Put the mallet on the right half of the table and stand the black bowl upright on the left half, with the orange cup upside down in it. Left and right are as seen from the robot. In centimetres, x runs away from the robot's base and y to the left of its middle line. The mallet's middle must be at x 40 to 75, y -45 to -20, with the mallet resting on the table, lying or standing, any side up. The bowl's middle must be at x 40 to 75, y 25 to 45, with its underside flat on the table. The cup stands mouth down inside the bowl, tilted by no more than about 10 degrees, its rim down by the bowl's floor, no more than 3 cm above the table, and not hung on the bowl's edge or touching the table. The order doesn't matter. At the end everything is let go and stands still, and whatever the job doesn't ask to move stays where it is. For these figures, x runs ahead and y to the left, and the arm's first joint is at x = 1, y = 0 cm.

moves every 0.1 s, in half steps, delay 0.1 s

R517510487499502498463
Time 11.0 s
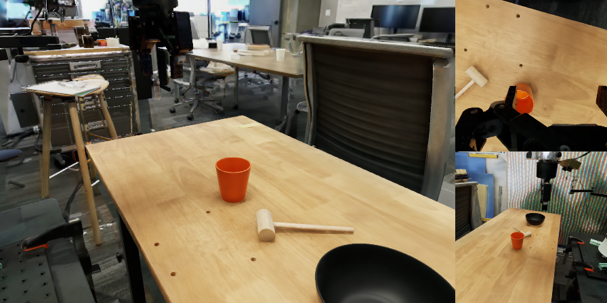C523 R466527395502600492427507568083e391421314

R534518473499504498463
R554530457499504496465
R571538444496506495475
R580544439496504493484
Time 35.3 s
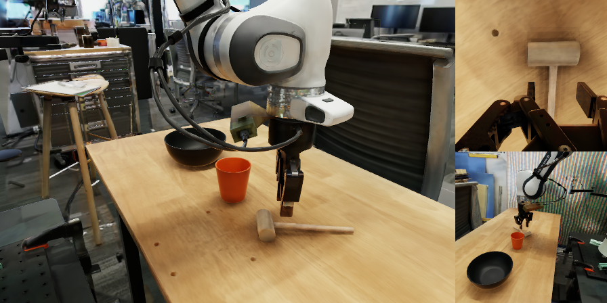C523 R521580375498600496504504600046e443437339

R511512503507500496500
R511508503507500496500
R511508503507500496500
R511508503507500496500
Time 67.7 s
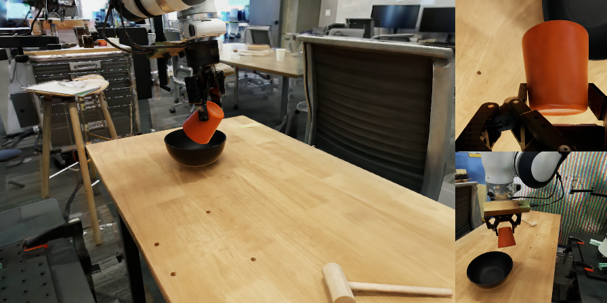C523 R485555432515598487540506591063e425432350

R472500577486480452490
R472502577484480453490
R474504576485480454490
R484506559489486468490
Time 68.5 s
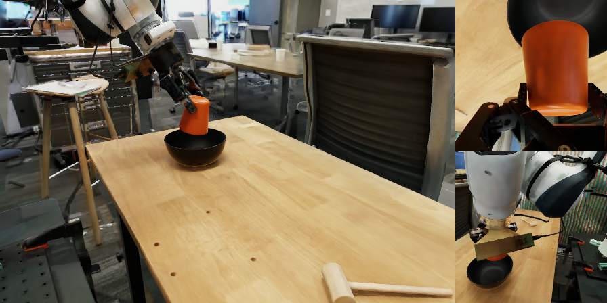C523 R478555448556581481528503596063e418437362

R487516533493490483490
R491520528496490485490
R495520524496490485490
R492524523496490485490
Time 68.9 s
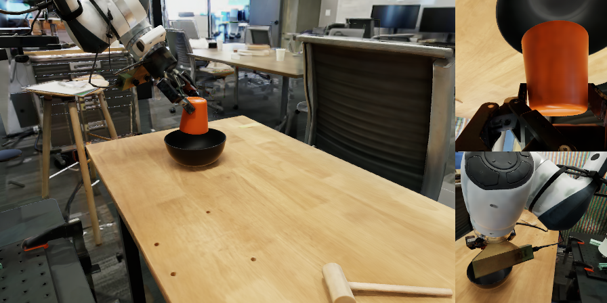C523 R477556451564575481526503596063e416440366

R490524522494490487490
R488524524494490487490
R490522522494490487490
R491518519495492491490
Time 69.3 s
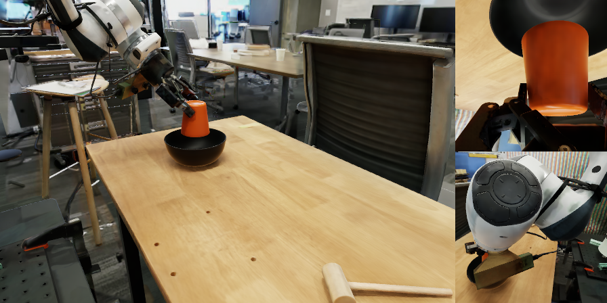C523 R476558453569570481524502597062e416442369

R492514515496494495490
R491510513498494499490
R493506512498494501490
R493506512498494501490
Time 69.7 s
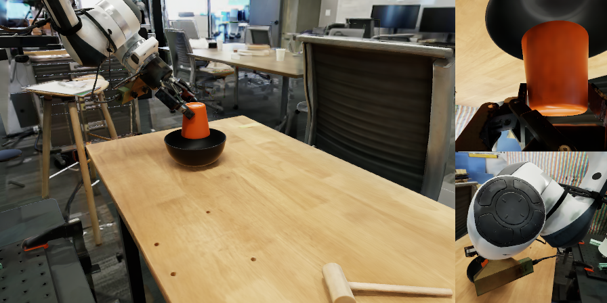C523 R476559454571567481524502597062e415444371

R493506510498494501490
R492508509498494501490
R492508509498494501490
R495506506
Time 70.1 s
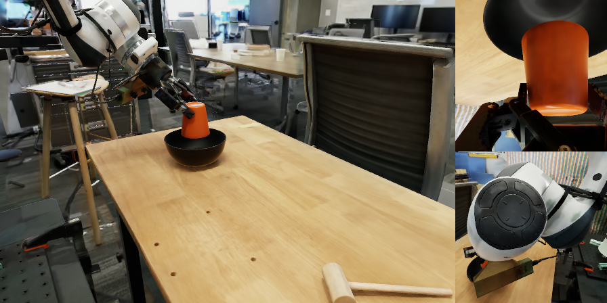C523 R476560454572567482523503597062e415444371

R497502505
hold
hold
hold
hold
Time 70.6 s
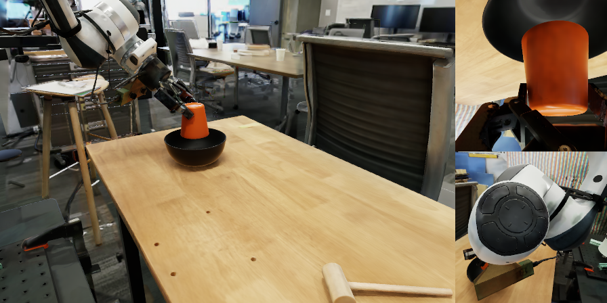C523 R475560455572567482521503598062e415444372

hold
hold
R502530499
R503552497
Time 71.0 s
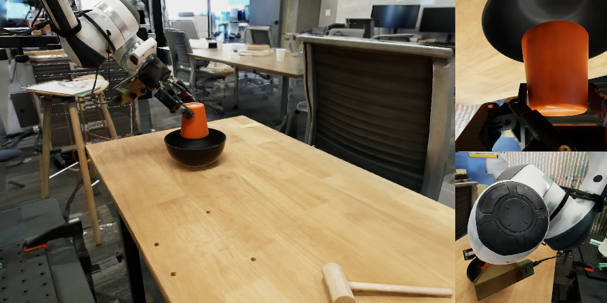C523 R475560455572567482521503598062e415444372

R505568496
R507558496
R510552497
R509542502
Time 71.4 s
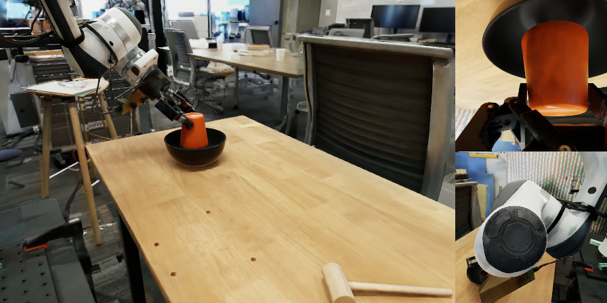C523 R475568455572568482519505598062e416447374

R509536504504504499490
R507532504504504499490
R507530504506504498490
R507526502505504496490
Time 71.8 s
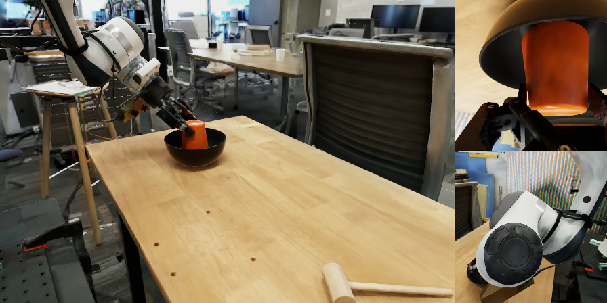C523 R475573455571568482519506598062e416450377

R509526502505504496490
R506524500505504496490
R507524502506504498490
R507516502506504498490
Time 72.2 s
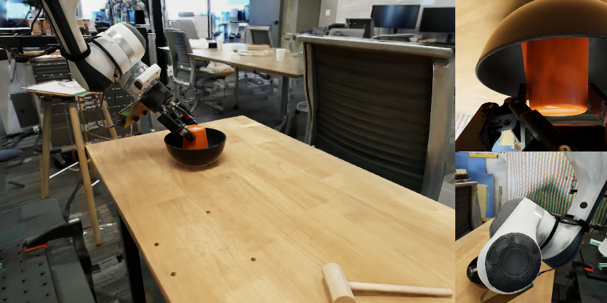C523 R476576455572568482519506598062e417452378

R507510502506504498490
R506506500505504496490
R504504501505504496490
R504504501503504497490
R504504501503504497490
